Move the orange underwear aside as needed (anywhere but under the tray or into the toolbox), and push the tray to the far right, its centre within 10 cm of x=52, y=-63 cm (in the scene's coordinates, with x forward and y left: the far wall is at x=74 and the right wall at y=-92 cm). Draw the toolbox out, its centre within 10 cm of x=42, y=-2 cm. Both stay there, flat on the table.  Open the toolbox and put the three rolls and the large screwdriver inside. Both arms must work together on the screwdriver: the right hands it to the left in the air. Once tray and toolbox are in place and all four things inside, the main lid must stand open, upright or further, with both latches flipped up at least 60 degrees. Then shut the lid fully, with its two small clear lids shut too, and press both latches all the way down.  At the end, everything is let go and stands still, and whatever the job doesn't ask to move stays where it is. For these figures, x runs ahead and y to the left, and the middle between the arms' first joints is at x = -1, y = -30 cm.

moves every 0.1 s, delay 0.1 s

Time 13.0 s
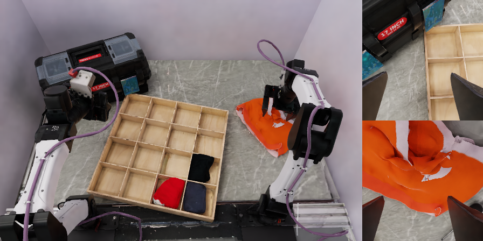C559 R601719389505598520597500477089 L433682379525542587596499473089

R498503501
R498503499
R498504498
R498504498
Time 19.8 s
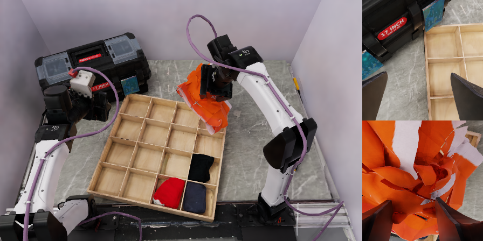C559 R525682383478590537597523502054 L433682379525542587596499473089

R412495516513501508490
R420499516513500508490
R428501516513500509490
R445512516508502504490
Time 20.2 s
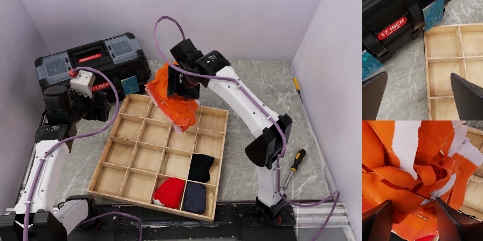C559 R498681382469585543595530510054 L433682379525542587596499473089

R455520517504503500490
R470537518499504494490
R485554513495504489490
R498565506491503485490
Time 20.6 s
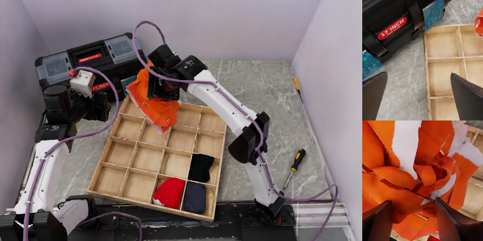C559 R483687385467583545594531511054 L433682379525542587596499473089

R504566503490503485490
R504563504491502485490
R505562503491502486490
R504544504494501489536
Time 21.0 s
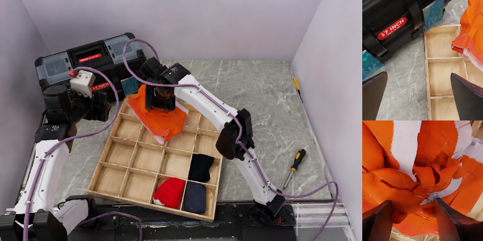C559 R482706385479592534598520507054 L433682379525542587596499473089

R506527502497501492536
R506509502500501495534
R505500502502501497500
R505500503502501497500
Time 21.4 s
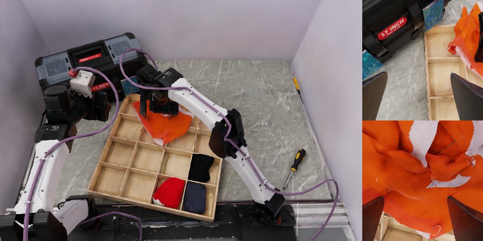C559 R482715385485594529599514506089 L433682379525542587596499473089

R505500503502501498500
R504500503
R503500502
R502500501
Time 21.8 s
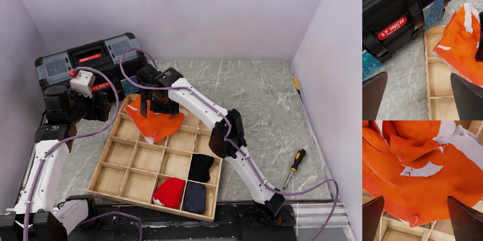C559 R483715386486594530599513506089 L433682379525542587596499473089

hold
hold
hold
hold
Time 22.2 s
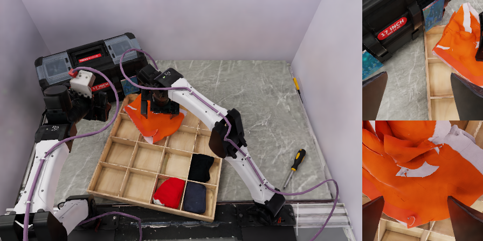C559 R484716386488594530599511505089 L433682379525542587596499473089

R499497501
R499496501
R499496501
R499496501
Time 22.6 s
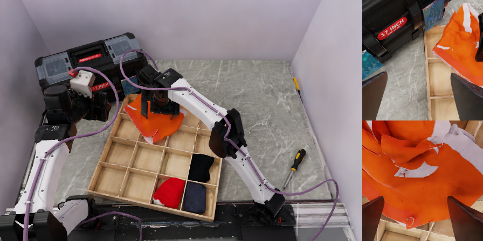C559 R484717386488595530599511505089 L433682379525542587596499473089

R499495501
R499494501
R499495501
R499496501
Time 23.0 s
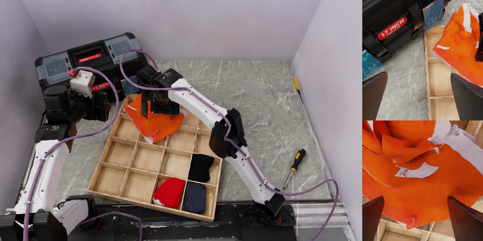C559 R484716386487594530599511505089 L433682379525542587596499473089

hold
hold
hold
hold
hold
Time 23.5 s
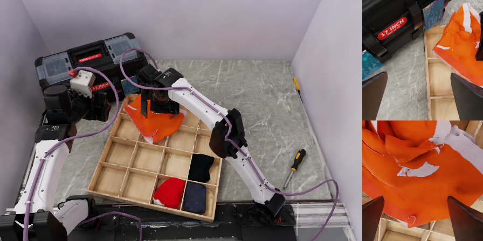C559 R483715386487594531599512505089 L433682379525542587596499473089

R501503498
R501504498
R502504498
R502504498
R501482498503500503500
R501460498507500508500
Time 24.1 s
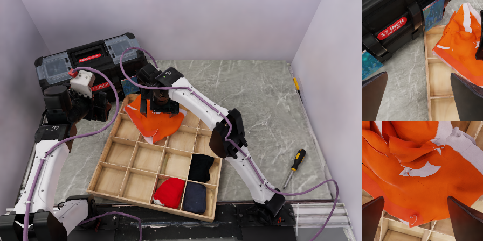C559 R483714386486594532599513505089 L433682379525542587596499473089

R501443494511500511500
R497429494515501516500
R496452472507505509460
R496486449497510500460
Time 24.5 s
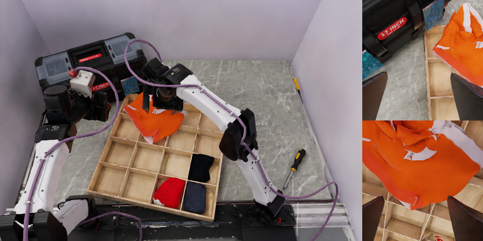C559 R486700383479590538598520506084 L433682379525542587596499473089

R497521427487514491462
R504545412480516484490
R512551409478519481493
R517544413480521482500
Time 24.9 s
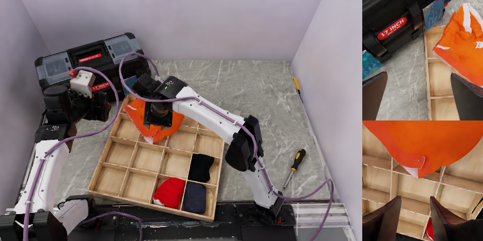C559 R483703361487595529599515498042 L433682379525542587596499473089

R515541439487518488500
R513543462492514493500
R508530484497510497500
R500517498500508501500
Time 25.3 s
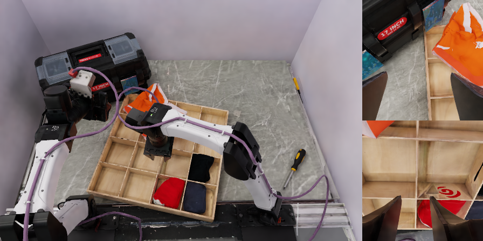C559 R487717340505599516599497485041 L433682379525542587596499473089

R494504503501505503500
R496502502501503502500
hold
hold
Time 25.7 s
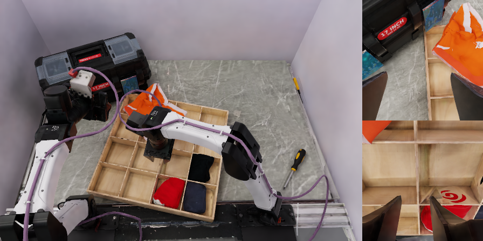C559 R486719341503599516598500481041 L433682379525542587596499473089

R502502499
R502502499
R502501499
hold
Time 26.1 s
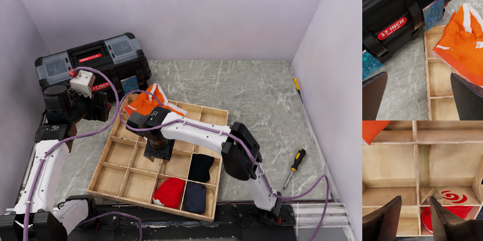C559 R486719341504599516598500480041 L433682379525542587596499473089

hold
R501508500
R501517500
R500525500
R498528501
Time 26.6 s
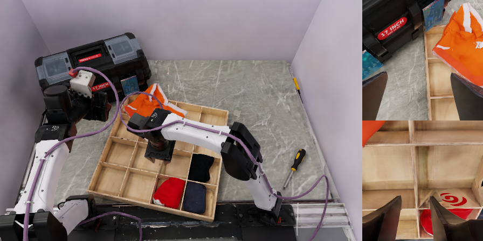C559 R487722340505599516598499480041 L433682379525542587596499473089

R496528503
R495530503
R495523503500499501460
R496517503500499500460
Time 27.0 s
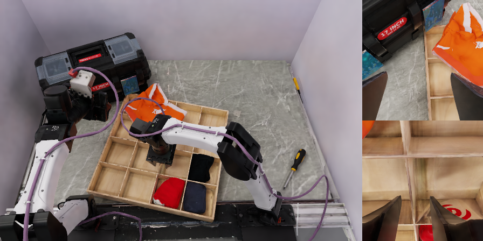C559 R487729340504599516598500480034 L433682379525542587596499473089

R497513502500499499473
R500512501
R500513501
R500512501
R500512501
R500512501
R510510498499503498498
R521508495499507498498
R531507496499512498498
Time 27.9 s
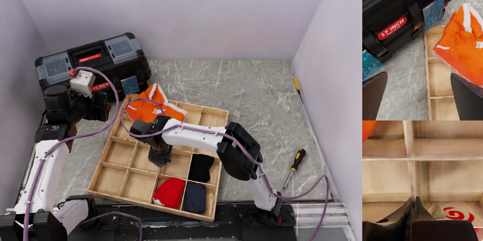C559 R487729340502599517598502480004 L433682379525542587596499473089

R540505497498516497498
R544505511497519495498
R545504525498521495498
R540504538498519496498
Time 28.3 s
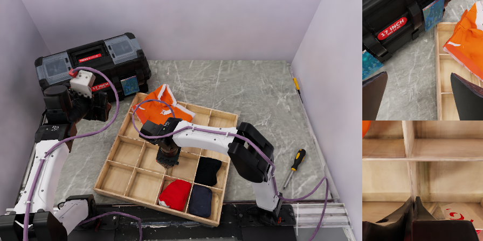C559 R494729340501599517596503473004 L433682379525542587596499473089

R500500500500500500498
R500500500500500500498
R496500497
R497500497
